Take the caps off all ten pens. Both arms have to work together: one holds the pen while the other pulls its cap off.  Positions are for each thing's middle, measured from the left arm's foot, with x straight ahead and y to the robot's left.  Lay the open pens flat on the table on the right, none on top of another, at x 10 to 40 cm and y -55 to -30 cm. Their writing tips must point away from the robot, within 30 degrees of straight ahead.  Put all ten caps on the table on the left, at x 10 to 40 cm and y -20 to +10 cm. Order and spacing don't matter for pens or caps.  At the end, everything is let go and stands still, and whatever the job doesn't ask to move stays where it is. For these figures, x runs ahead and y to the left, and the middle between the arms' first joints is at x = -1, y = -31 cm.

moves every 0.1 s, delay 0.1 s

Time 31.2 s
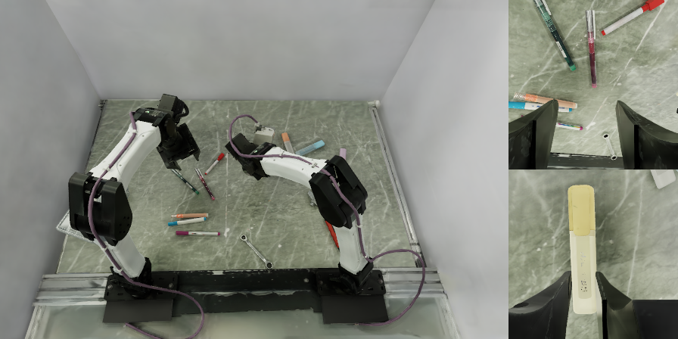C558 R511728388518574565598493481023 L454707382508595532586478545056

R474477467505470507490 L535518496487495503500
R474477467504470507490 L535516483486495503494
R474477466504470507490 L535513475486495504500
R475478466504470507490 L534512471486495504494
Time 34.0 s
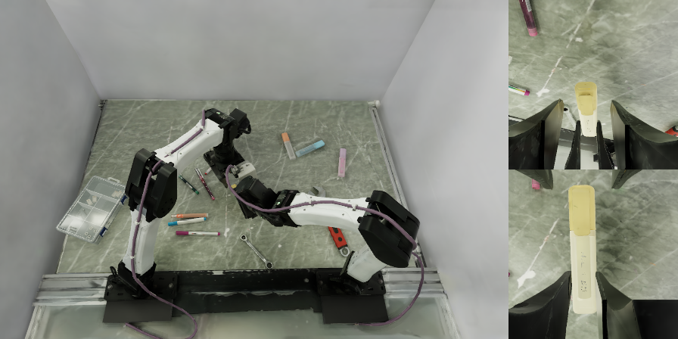C558 R499723353462572558584500555023 L487719371501600503583498555046

hold
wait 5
L504513493499499500500
L508525486497498501500
R501502501 L507527483497498501500
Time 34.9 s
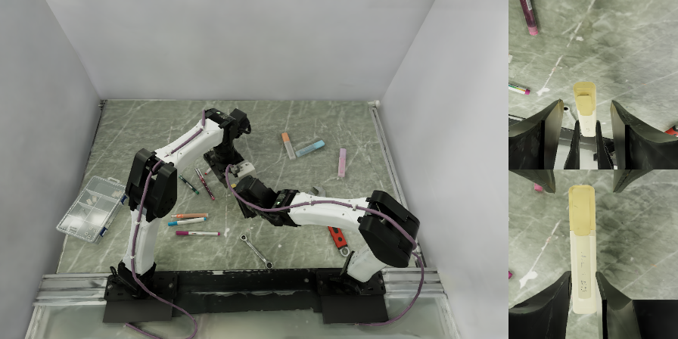C558 R498723353462572558584500555023 L487719370501600502583498556046

R502503500 L507523485497499501500
R502503500 L506516491
R502503500 L503509496
R502503500 L500508496
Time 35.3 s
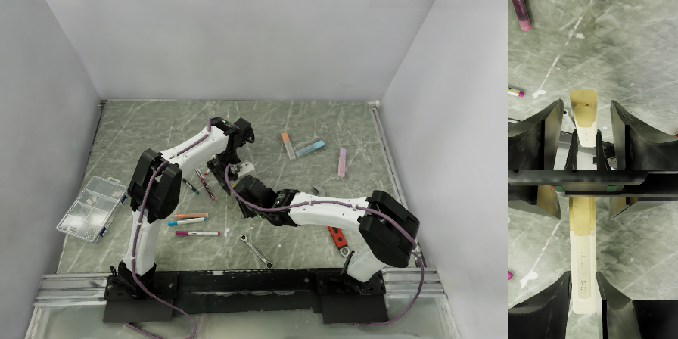C558 R498723353462572558584501555023 L489725367500600500583500556046

R502502500 L499507495
R501501499 L499506495
L499507495499500500489
L499506495499500500489
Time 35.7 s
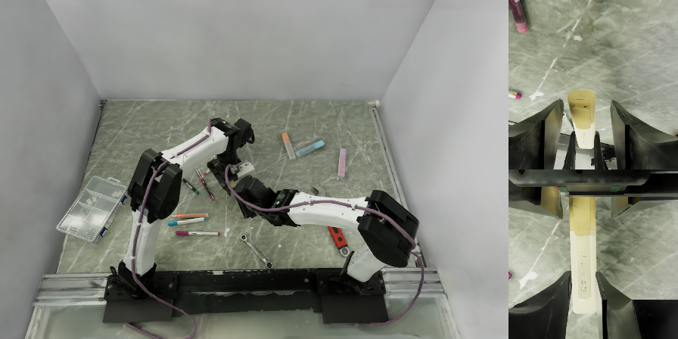C558 R498723353462572558584500555023 L489725367501600501582499557046

L500503497499500500460
L501499499500500500463
L501498501501500500474
L501498501501500500478
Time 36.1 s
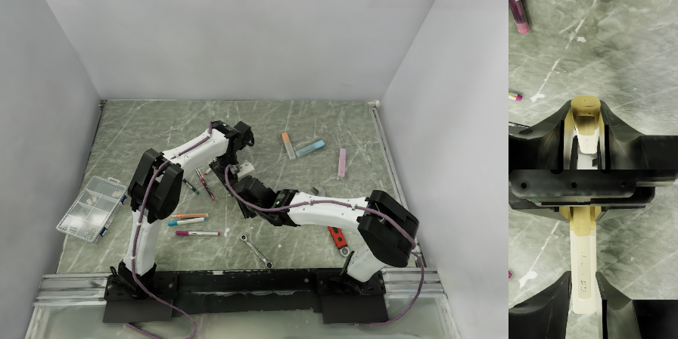C558 R498723353462572558584500555023 L489727366500600499582500557023

R504501497499499498490 L498494505503500501478
R507501493497499496490 L496491509504499501478
R513500487494498493490 L492485517507498503490
R519499481492497490490 L489479526511497504490
R524497476490497488490 L485474535514497505490
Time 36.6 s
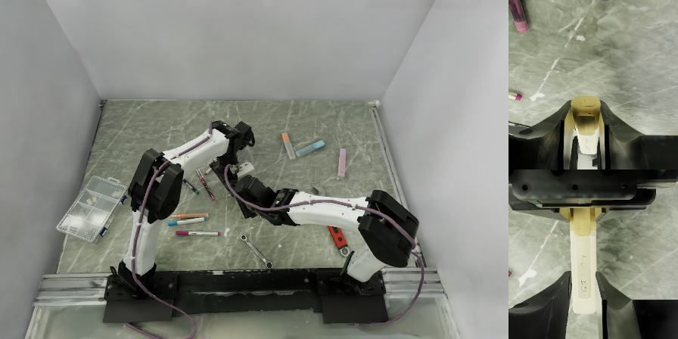C558 R498722353463573557584500555023 L489727366500600499582500557023

R530497470488496486490 L480473541516496506490
R532498466488496487490 L474479549516496506490
R534499463488496488490 L467485557515496506490
R545507465489498488490 L457493552515496506490
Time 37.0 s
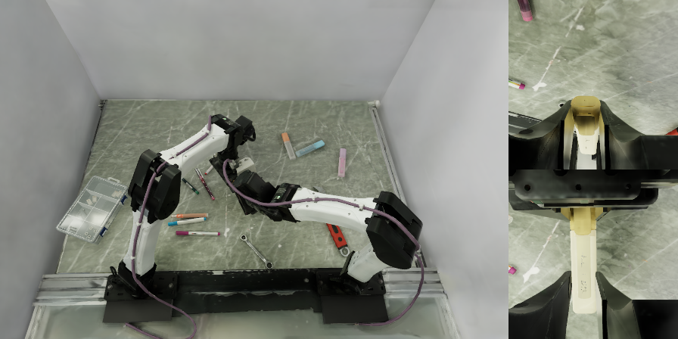C558 R499716353464573558584498554023 L490721366500600499583500556023

R555515466489501488490 L445501547515496507490
R562522472491506491490 L438507531510496506490
R558520485496512497490 L448505504504502504490
R554514493500516501490 L458496494504505500490
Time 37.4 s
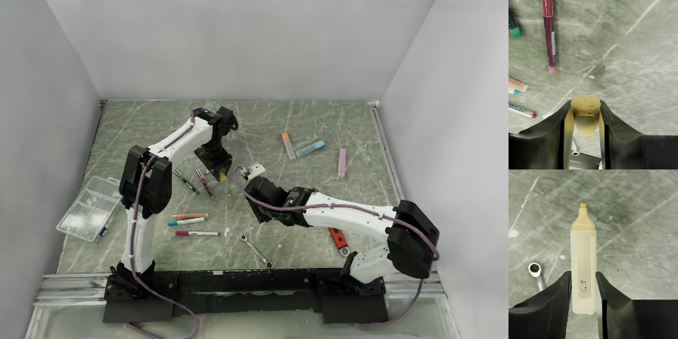C558 R512718345471580552584495554023 L475724377495600505578501563023

R552510500502519503490 L461491495505506498490
R551508502504520504490 L459492496504505497490
R551509503505521504490 L457495496503504497490
R551510503505521503490 L459499494501504497490
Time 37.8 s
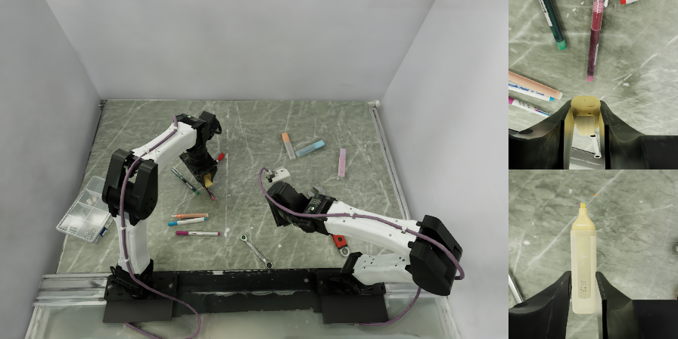C558 R527721345478579557592496540023 L464724372495600505580501560023

R550510504506521503490 L460500491500505497490
R547516504506521503490 L461499491500505497490
R544523503506521503490 L460499490501505497490
R530533502505518503490 L464505491501505497490
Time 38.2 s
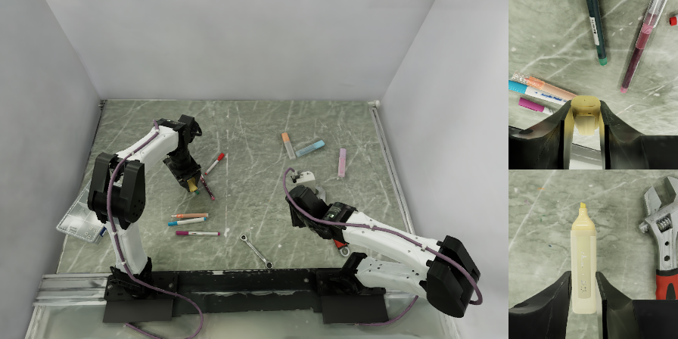C558 R541724346488576564598497522023 L452727369497600501580502560023

R517537503505515503490 L469511493501505497490
R506529505505510504490 L480510497501505497490
R501523506505507504490 L489514501502505498490
R499517507505505504490 L495515504502504498490
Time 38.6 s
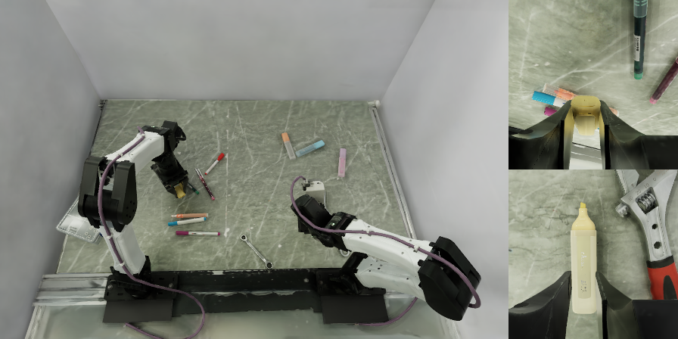C558 R547734345496575566599497509023 L443730365499600499581502559023

R498516506505504504490 L497519503502503499490
R501516503503503502490 L496518502
R502511502503503502490 L496519502
R502506502503502502490 L496517502
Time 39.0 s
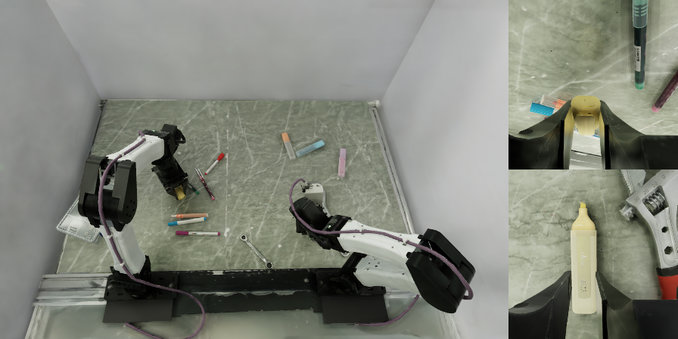C558 R547738346496574567600498507023 L443734365500600501582500557023

R502504501503502501490 L496515502
R504505500 L496514501
R505506499 L496514501
R505506498 L495514500
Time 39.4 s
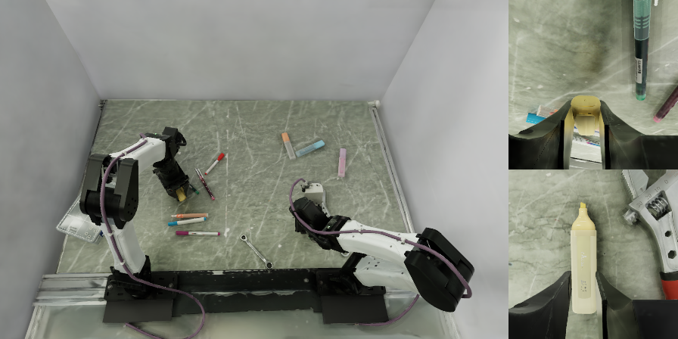C558 R546738347495573569600500507023 L443738366500600501582499557023

R505505498 L495512500
R503503499 L495509500
L495506500
L495505500
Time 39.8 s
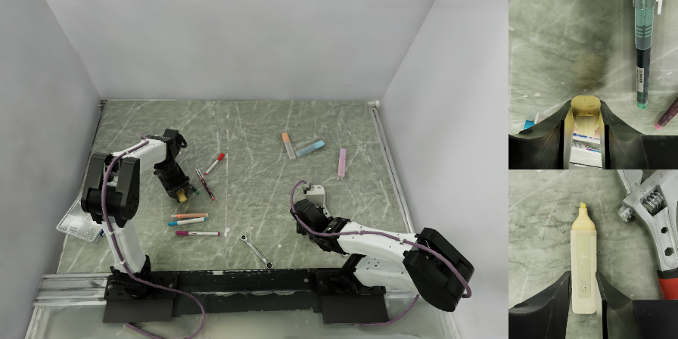C558 R547739347497572569600499505023 L443740366500600502582499557023

L495505499
L495505498
L495504498
L497503498
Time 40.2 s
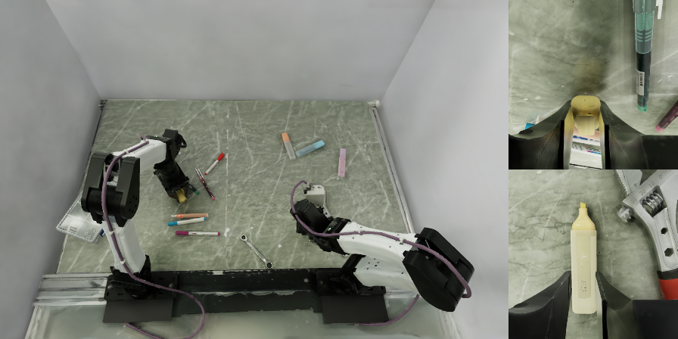C558 R547739347497572569600499505023 L443741366500600501582499557023

hold
hold
hold
R500500499499500500514 L500500500500500500520
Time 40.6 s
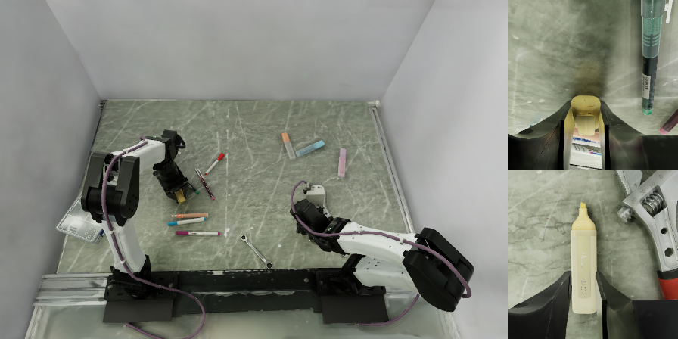C558 R547739347497572569600499505023 L442741366500600501583499556023

R500500499499500500514 L500499500500500500520
R500478499499500500513 L500480500500500500519
R500457499 L501461500
R499440500 L501447501
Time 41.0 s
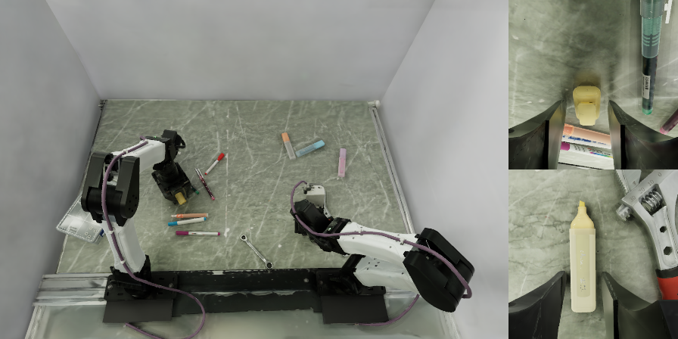C558 R548738346497573569600499505036 L442741366500600500583500556041

R497432502 L501436504
R491459495497496498500 L501447502503500499500
R484486488495491495500 L500464497
R472502486495485495500 L500480494
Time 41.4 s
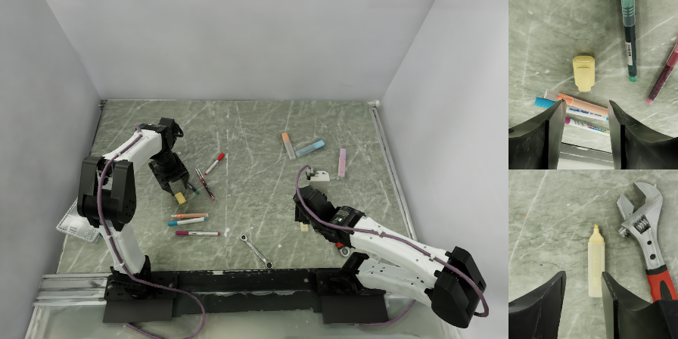C558 R544720348493570572600503507036 L442728368500600502583499556041

R463503489497481497500 L500487496
R456497494499478500500 L500487500
R447492498501476503500 L501488502
R441489500502474505500 L501488503
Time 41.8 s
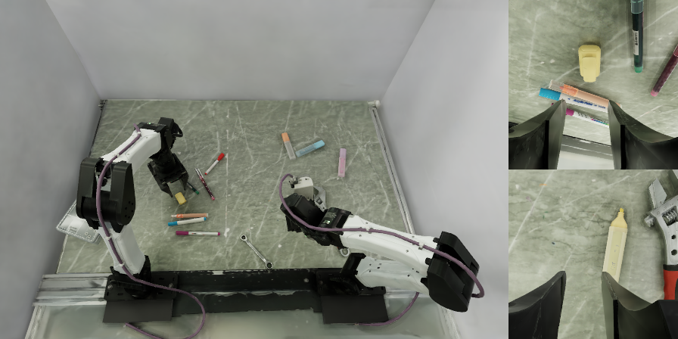C558 R536724343487574566597496524036 L442727365500600499583500556041

R438488499502473505500 L501490504503500500500
R438488499502472506500 L501492503
R437487498502471506500 L500496502
R436488498502471506495
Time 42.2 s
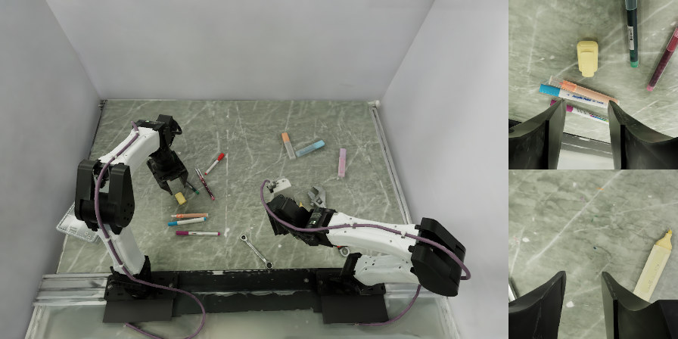C558 R523726342473575560589496545036 L442724366501600501583499556041

R435488497502471506495
R435487497502470507500
R435487496502470507500
R436486495502470507500
